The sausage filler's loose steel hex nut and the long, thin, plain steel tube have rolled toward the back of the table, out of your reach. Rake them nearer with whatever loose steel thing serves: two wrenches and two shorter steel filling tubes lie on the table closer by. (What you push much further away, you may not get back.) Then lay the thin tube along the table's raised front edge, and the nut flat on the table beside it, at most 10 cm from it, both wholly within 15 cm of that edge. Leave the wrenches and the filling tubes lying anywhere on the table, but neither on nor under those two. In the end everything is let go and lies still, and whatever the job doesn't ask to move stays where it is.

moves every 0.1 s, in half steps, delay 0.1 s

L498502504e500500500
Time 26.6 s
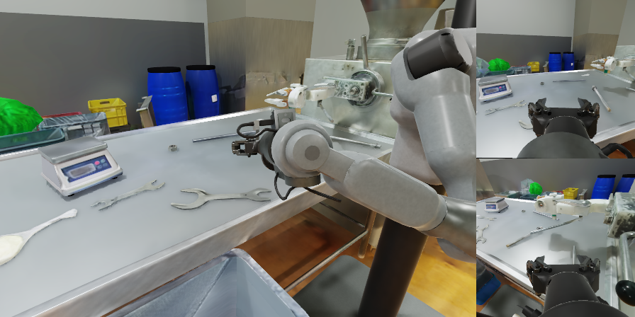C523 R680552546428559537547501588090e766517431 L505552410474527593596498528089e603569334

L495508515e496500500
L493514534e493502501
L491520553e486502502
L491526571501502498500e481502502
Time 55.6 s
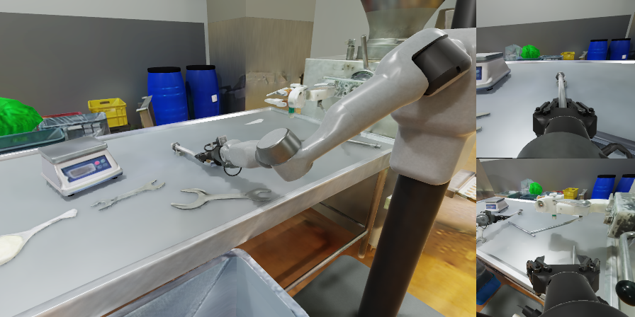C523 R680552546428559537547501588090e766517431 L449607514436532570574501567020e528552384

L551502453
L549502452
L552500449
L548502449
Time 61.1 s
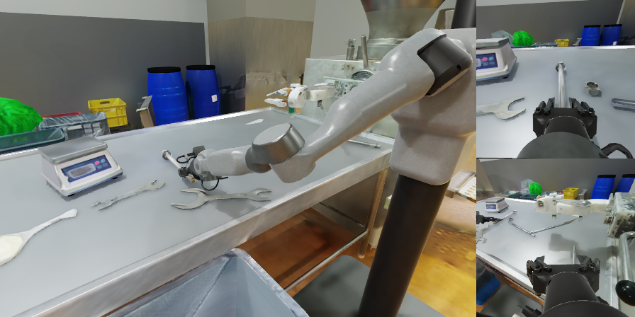C523 R680552546428559537547501588090e766517431 L437615490448544573582501558041e525545372

L504506500
hold
hold
hold
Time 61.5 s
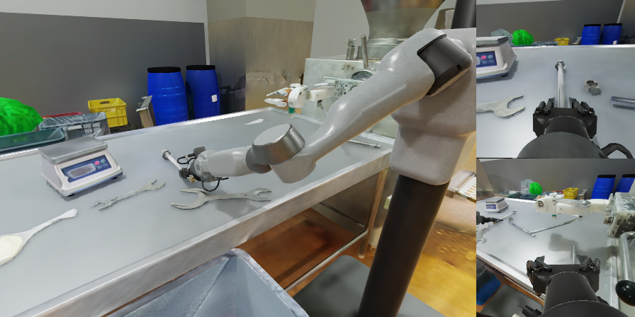C523 R680552546428559537547501588090e766517431 L438616490448545573582500558041e525545371

hold
L500468500
L500438500
L513420510494512504500
L533422524489524506500
L547450531486530507500
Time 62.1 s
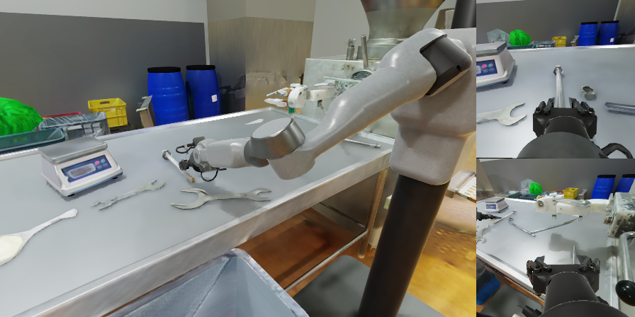C523 R680552546428559537547501588090e766517431 L440606491452548573585503553041e523540368

L552480531484532506500
L555498528482534505500
L552496526482534505500
L550496525481532507500
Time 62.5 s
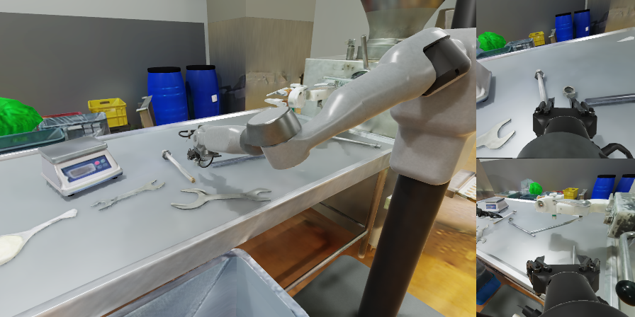C523 R680552546428559537547501588090e766517431 L453602497471557577596512527041e520534369

L547496526483532508500
L554498532484534506500
L550500530482534505500
L549498527482532505500
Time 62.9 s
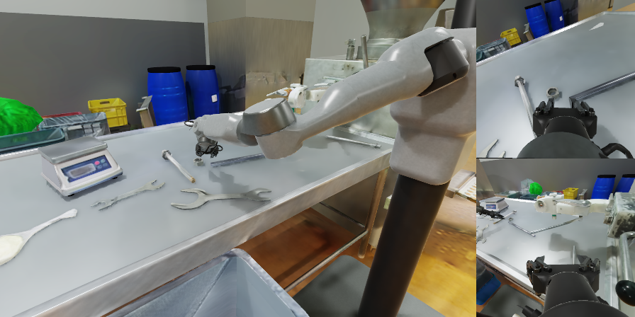C523 R680552546428559537547501588090e766517431 L463603502485565575598518504041e518531374

L549498527482532505500
L551498528482534505500
L548498529482534505500
L546498528481532507500
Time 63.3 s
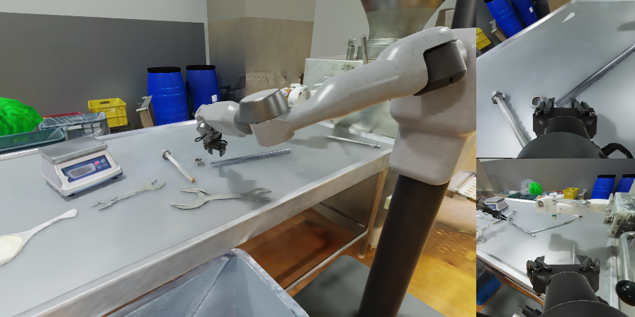C523 R680552546428559537547501588090e766517431 L474603507501575567595520477041e516528383

L548498529481532507500
L550498530484534506500
L546498528484532506500
L545500526481532507500
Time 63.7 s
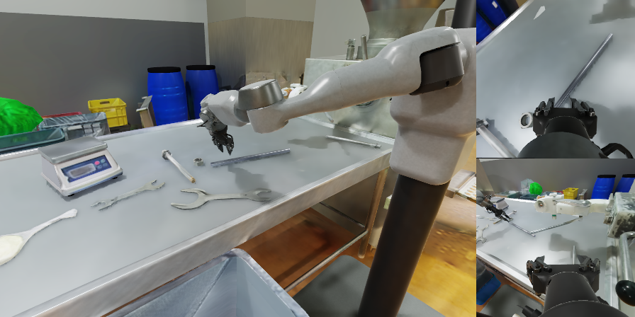C523 R680552546428559537547501588090e766517431 L485603513513583555585519452041e515524395

L549498527481534507500
L548498529482532505500
L545500526482532505500
L545500526481532507500
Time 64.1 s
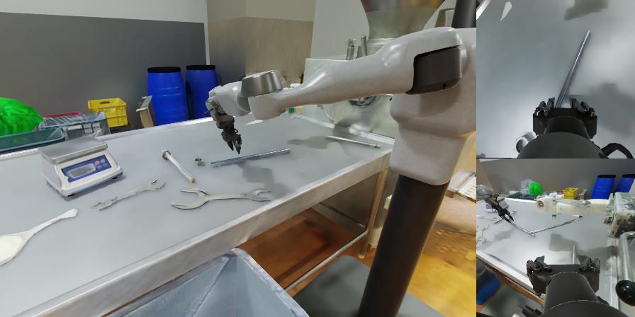C523 R680552546428559537547501588090e766517431 L497603518521590538570514430041e517520410

L542500524483530508500
L525498518489518504500
L516498512492514503500
L515500509489516504500
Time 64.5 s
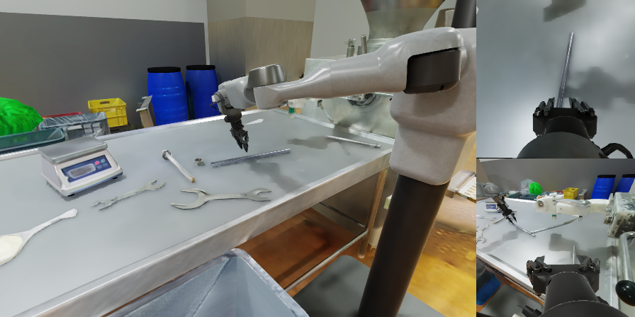C523 R680552546428559537547501588090e766517431 L505604522524594525555508417041e521517424

L526498516490518502500
L520498514494514504500
L503500504496506503500
L503500504497506501500
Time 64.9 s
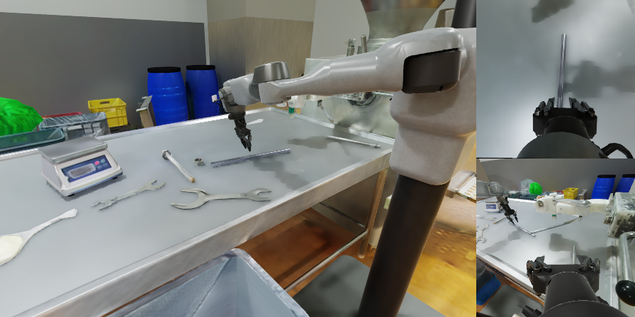C523 R680552546428559537547501588090e766517431 L509604524525596517545504411041e525516432

L506498505495506502500
L508498506495506502500
L508498506497506501500
L503500504497506501500e508482517
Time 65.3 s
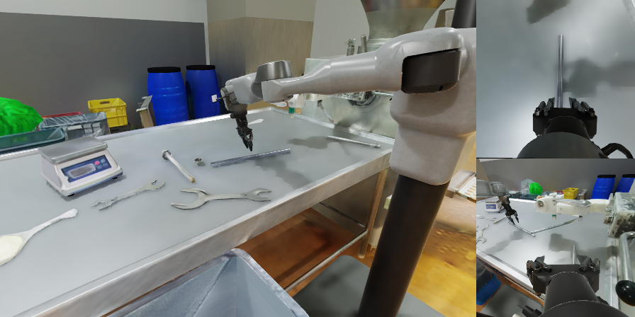C523 R680552546428559537547501588090e766517431 L512604525525596513541501409041e527515436

L505498504496506503500e509480519
L501498503496506505500
hold
hold
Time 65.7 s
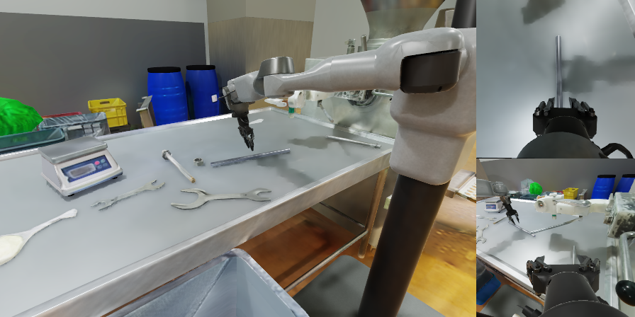C523 R680552546428559537547501588090e766517431 L513604526525596510538500407041e529513438

hold
hold
hold
hold
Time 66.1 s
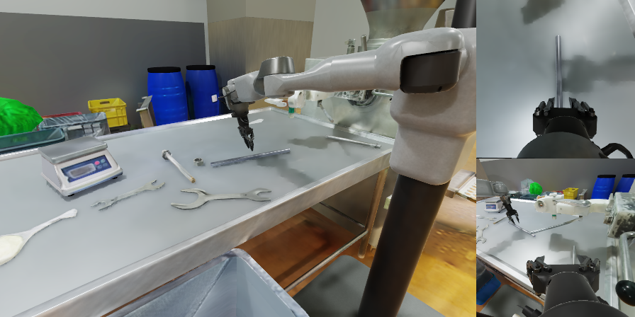C523 R680552546428559537547501588090e766517431 L513604526524596510538500408041e529514439

hold
L506516505
L511532510
L514542509
L511538505
L507530503
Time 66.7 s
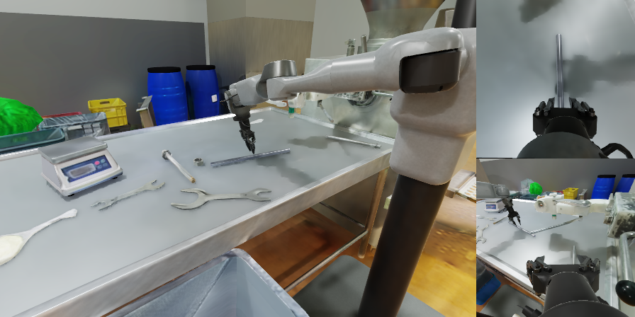C523 R680552546428559537547501588090e766517431 L515610528524597510538500407041e532516442

L504520502
L504516502
L503516504
L505516503
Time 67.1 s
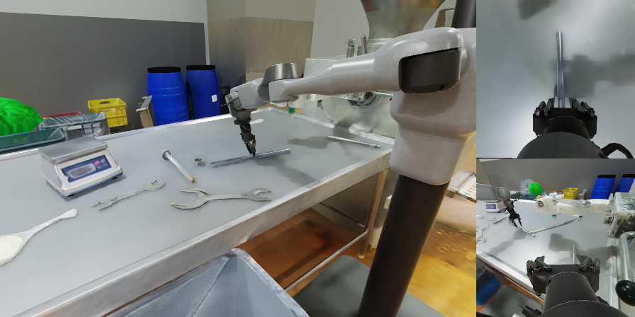C523 R680552546428559537547501588090e766517431 L516613529524597510538500407041e533518443

L504514502500498500500e503498504
L502512501
L498510499
L503508504
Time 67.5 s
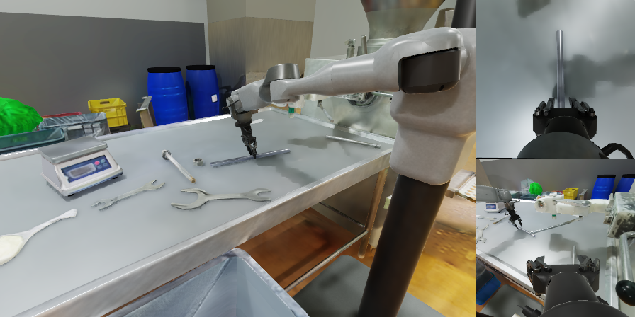C523 R680552546428559537547501588090e766517431 L516615529524597510538500408041e535519444

L504512502
L504508502500500500460
L502504501500498500460
L500502500500498500471
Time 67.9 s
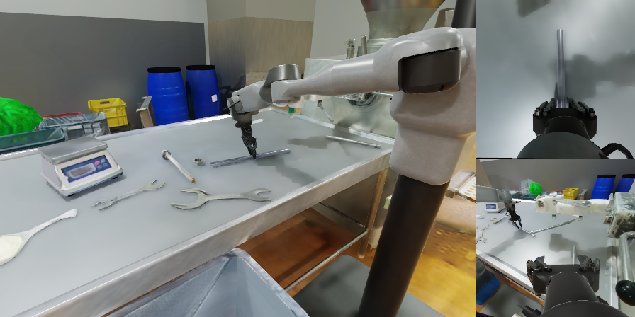C523 R680552546428559537547501588090e766517431 L517617529524597510539500408025e535519445

L501502498500500500481
L501502498500500500481
L500502500500500500481
hold
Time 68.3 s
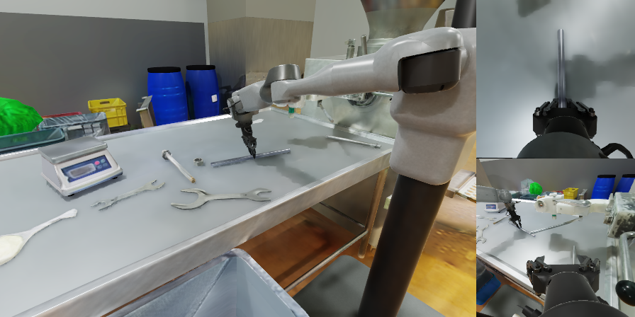C523 R680552546428559537547501588090e766517431 L517617529524597510539500408020e535519445

hold
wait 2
L501472498
L501444498
L520420490503498499490
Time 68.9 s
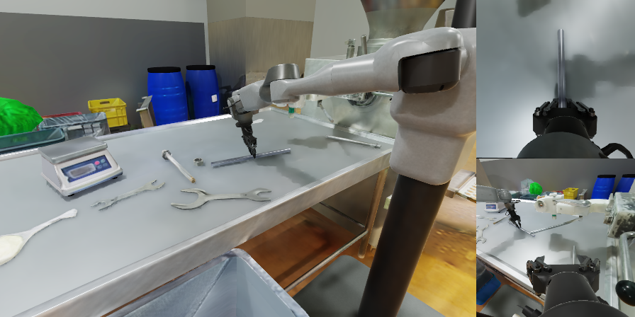C523 R680552546428559537547501588090e766517431 L517613528524597509539499408020e532517441

L545416479
L565448469503500499490
L575476471503500499490
L578492466501500498490
